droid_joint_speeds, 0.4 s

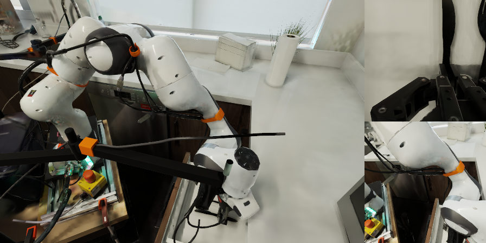R joints -32 43 -15 -105 17 143 -18, 420 -445 -129, -7 5 -100, 64 77 0, 10. Camera 157 -695 615, 30 70 -65, 92 -40 0

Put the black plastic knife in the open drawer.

[-0.01, -0.01, 0.02, 0.00, -0.02, 0.01, 0.01, 1.00]
